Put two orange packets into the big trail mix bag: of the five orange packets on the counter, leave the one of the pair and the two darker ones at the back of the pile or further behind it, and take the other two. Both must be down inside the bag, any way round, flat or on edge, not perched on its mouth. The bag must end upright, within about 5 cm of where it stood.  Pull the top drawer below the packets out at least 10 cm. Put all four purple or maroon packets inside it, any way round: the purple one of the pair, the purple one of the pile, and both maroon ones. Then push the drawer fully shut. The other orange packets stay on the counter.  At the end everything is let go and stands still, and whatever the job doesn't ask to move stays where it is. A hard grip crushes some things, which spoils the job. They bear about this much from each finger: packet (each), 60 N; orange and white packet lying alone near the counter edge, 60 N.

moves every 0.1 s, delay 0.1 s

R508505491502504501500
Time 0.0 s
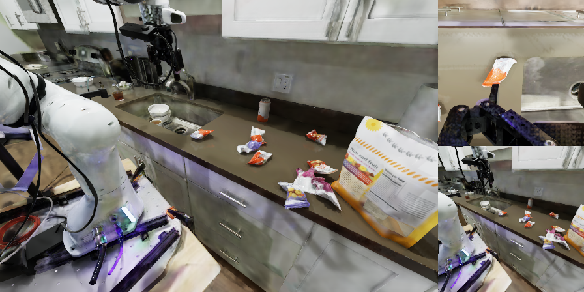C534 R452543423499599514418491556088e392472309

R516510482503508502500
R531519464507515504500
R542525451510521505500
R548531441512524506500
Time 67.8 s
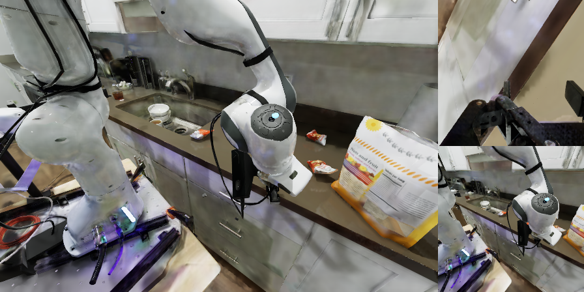C534 R542609352523589539513457589065e450468345

R476470507510547519500
R477474511510547519506
R478478515510548519506
R479482521511548519509
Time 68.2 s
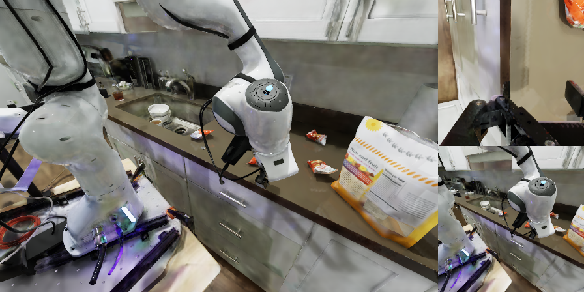C534 R541599359526589538565455561070e440465344

R480485525511548519505
R481488528511548519507
R482490529511548519500
R483491528511548518506
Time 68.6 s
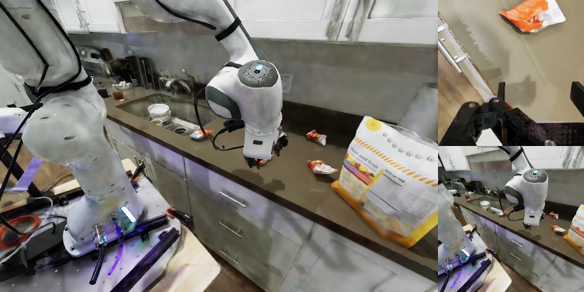C534 R541595370527589537590463522078e436464344

R483492527511548518500
R484492526511547517506
R485492525511547517500
R486493522511545516506
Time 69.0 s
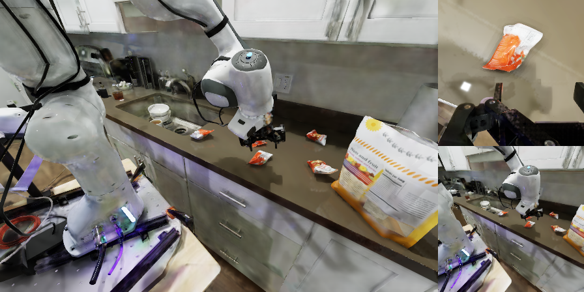C534 R540592384529589535594480472085e434463346

R487493520510543515500
R489495512508534512500
R490496505506527510500
R492498496503517506500
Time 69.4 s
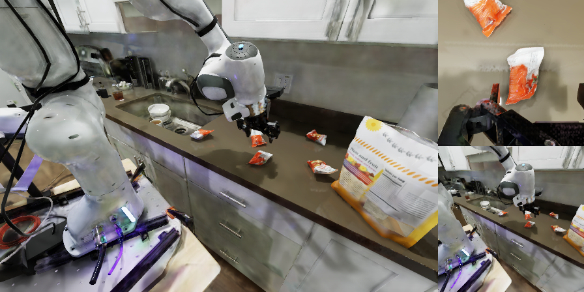C534 R538590394530589534578497438087e433463348

R493500489501509504500
R494501486500504502500
R494501485
R494501485
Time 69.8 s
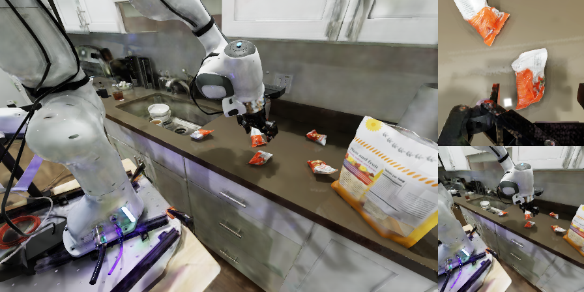C534 R538590395530589533574500433087e432463348

R494501485
R494501485
R493501488
R494500492
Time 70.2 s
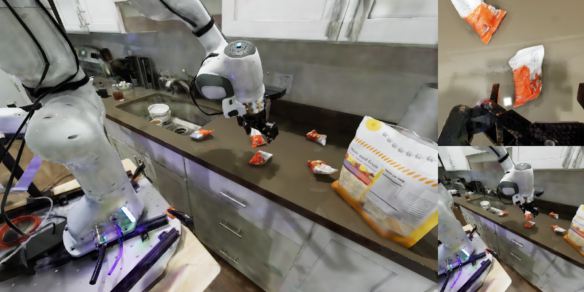C534 R538590392530590532573500432087e432463348

R495500497
R497499500
R498500502
R499500502
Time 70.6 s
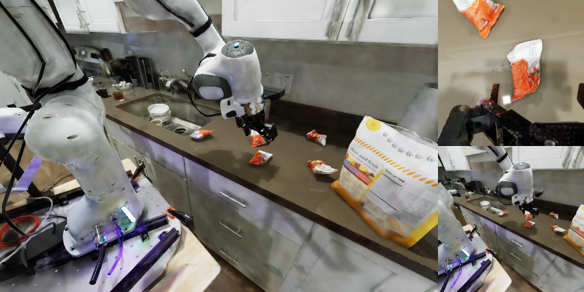C534 R537590390531590532573499432087e431463347

R500501502
hold
hold
hold
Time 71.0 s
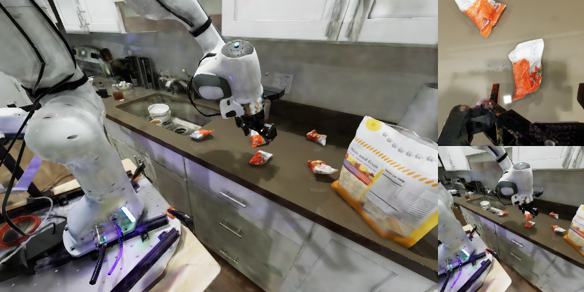C534 R536590391530590532573500432087e431463347

hold
R502500501
R502500501
R502500501
R504512503500502500500
R505523505500503500500
R507538507500505500500
R511550508498505499500
R513553507497504498500
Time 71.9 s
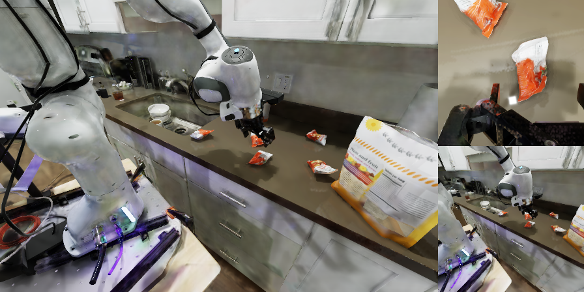C534 R536596392530589534570504429087e436464350

R514552506496502498500
R514549505496501498500
R514545504496500497500
R512539502496500497500
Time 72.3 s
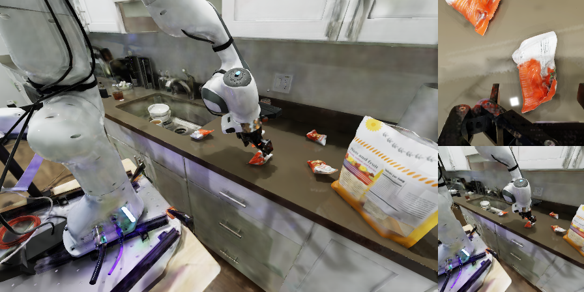C534 R538608395530590533569504427087e447468356

R511535501496500498500
R509526498496500498500
R507518496496500498500
R504511495496500498460
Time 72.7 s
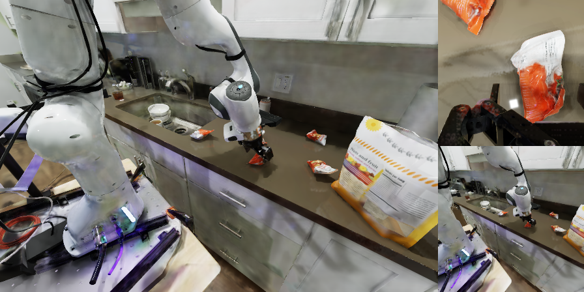C534 R540615396530589533569503428086e454472360

R502507495496500498460
R501506495496500498460
R500506495496500498460
R500507496497500499460
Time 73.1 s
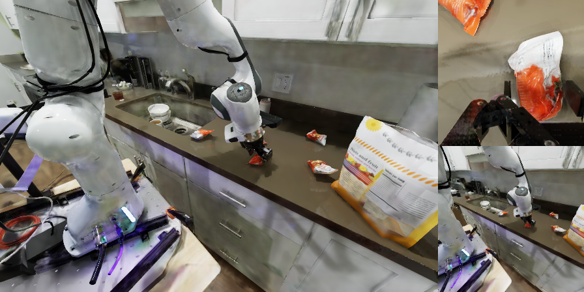C534 R540616395532590531569501428049e455473360

R500506497498500500460
R500504498499500500460
R500504498499500500461
R500504498499500500461
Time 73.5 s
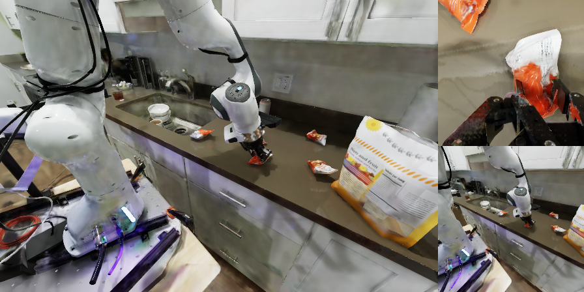C534 R541616395532590531569500428039e455473360

R500504498499500501461
R500504498
R499504498
R500504498
R499504498
R500504498
R499504498
R500504498
R499504498
R499504498
R500492498
R500480498
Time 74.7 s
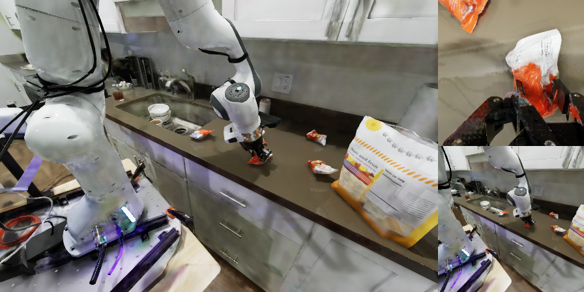C534 R541616395532590530570499428039e455473360

R501466496499500500490
R500453494500499499490
R502442490497493496490
R503437488494486494490
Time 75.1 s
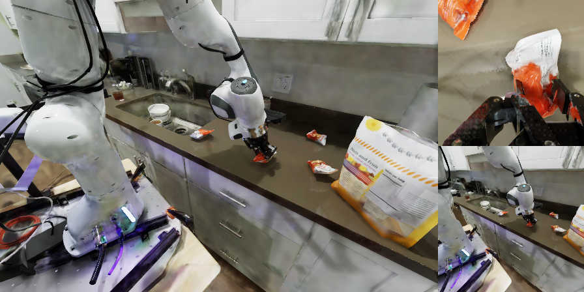C534 R546609393534590527572494431039e452471358

R504436485492480493490
R505438483490476493490
R509435478487472492490
R513432474484469491490
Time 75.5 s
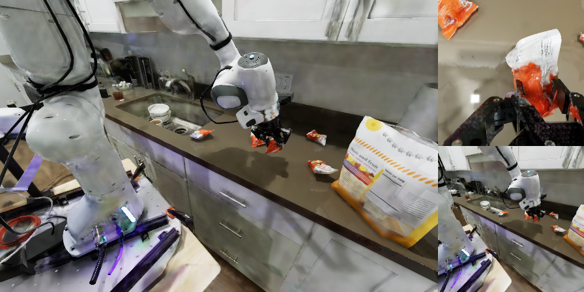C534 R555592388538589524585477452039e444467352

R517427471481466490490
R522423468479463490490
R525422467477461490490
R527422466476461491490
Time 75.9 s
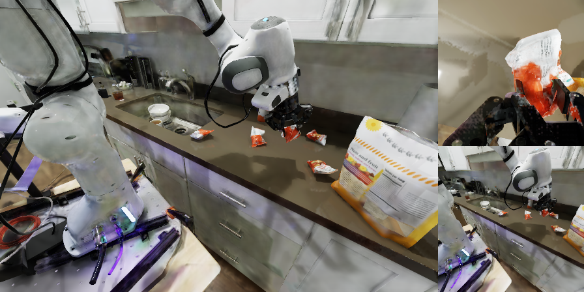C534 R565571379543588519590458492039e437464346

R528424465475461491490
R529425465474461492490
R531428464472461493490
R532429463471461493490
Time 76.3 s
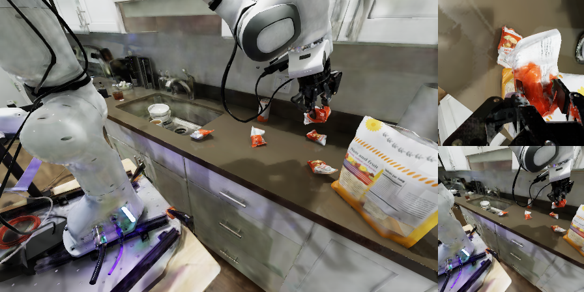C534 R577549370547587514578451539039e435463343

R539439459469460493490
R547449455467459494490
R556470450466459495490
R563485447465460496490
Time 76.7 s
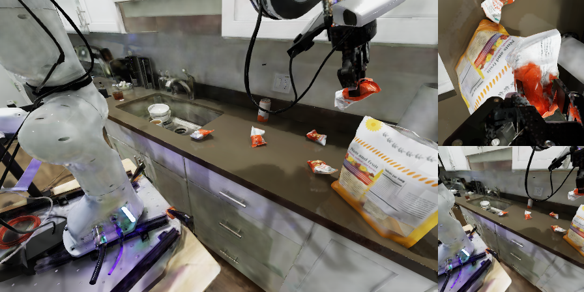C534 R591531358552585509547462580039e440465343

R560499451468465497490
R555506457473470499490
R541505470480478500490
R530501479486484500490
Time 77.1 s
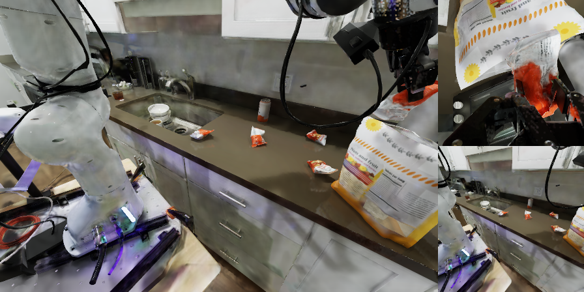C534 R608533343554584501516488598039e453469345

R516495489492491500490
R506492495496495501490
R499490498498498501490
R496490499
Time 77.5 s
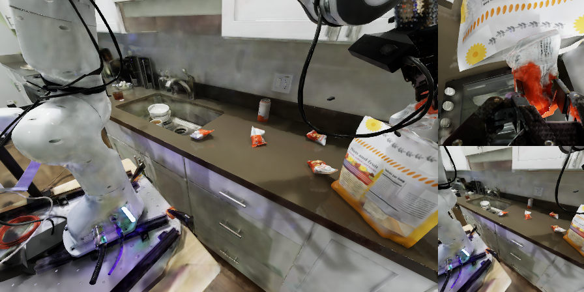C534 R613534341555583500508494600038e459472345

R494492499
R493493499
R493494499
R493495499
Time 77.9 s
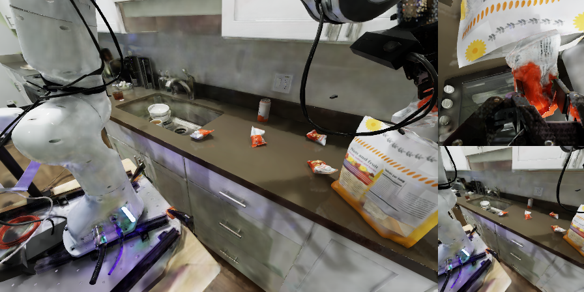C534 R613533341555584500508495600038e459472345

R494496500
R495498500
R496499501
R497500500
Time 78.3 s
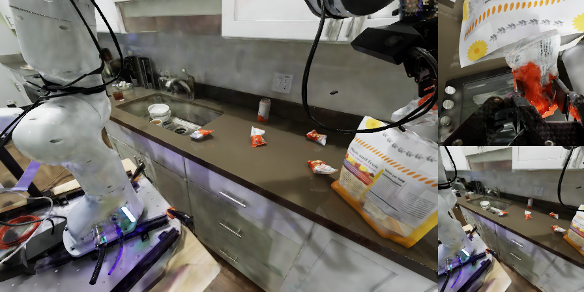C534 R612532341554584500508495600038e459472345

R497501500
R498502499
R498502499
R498502499
R498501500
hold
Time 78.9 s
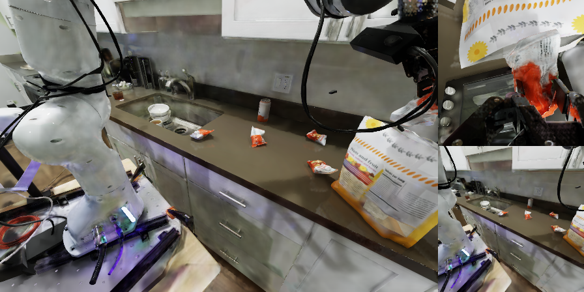C534 R612532341554584500508495600038e458472345

hold
hold
hold
hold
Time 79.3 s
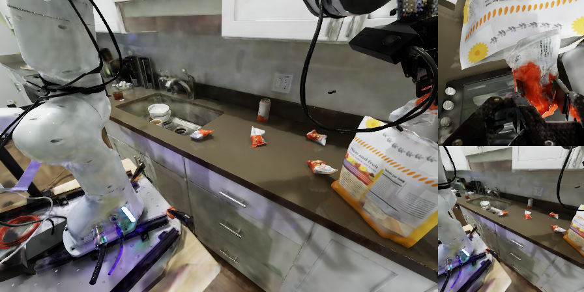C534 R611532341554584500508495600038e459472345

hold
R513500501
R524501502
R537501504
R548503505
R549508504
R546512503
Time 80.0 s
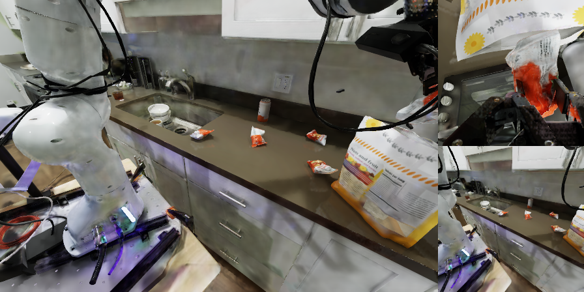C534 R618532342555584499507496600038e463475346

R535517501
R525519501
R517519501
R513517501
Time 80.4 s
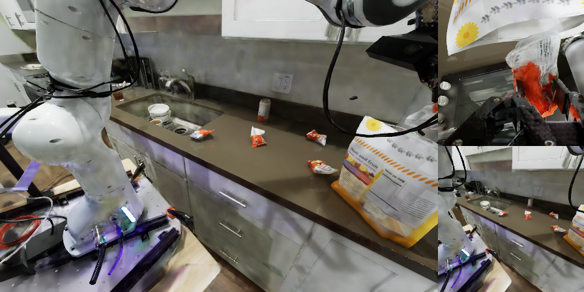C534 R624538342554584498508497600038e470480347

R512515500
R512515500
R510515500
R508516500
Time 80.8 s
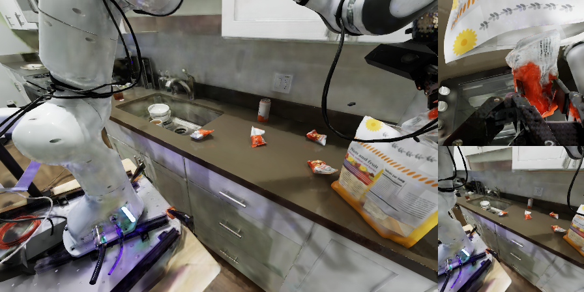C534 R624540342553585498508497600038e471481347

R507513500
R507509500
R507506501
R507504501
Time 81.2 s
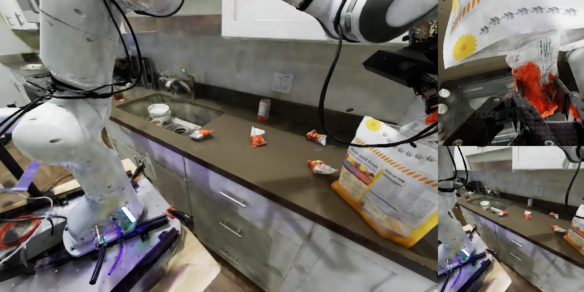C534 R624543342553585498508497600038e471481347

R507504501
R507504501
R507504501
R506504500
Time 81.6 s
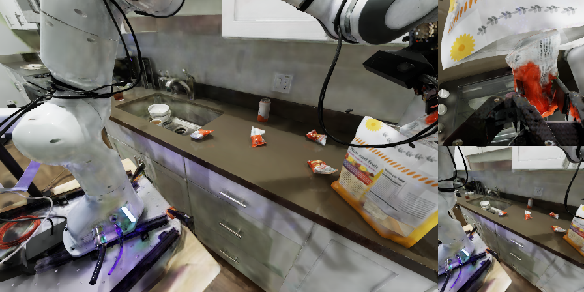C534 R625543342554584499509495599038e472481347

R504502500
R503500500
R502498501
R502497502
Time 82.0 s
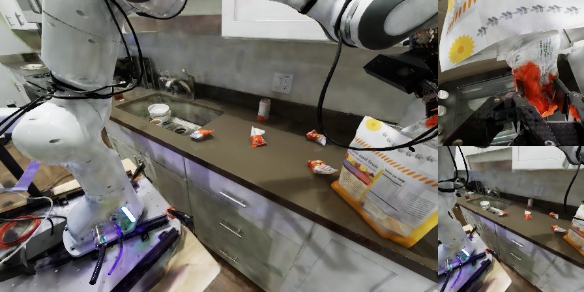C534 R626544342554584499509495600038e472482347

R502498502
hold
hold
hold
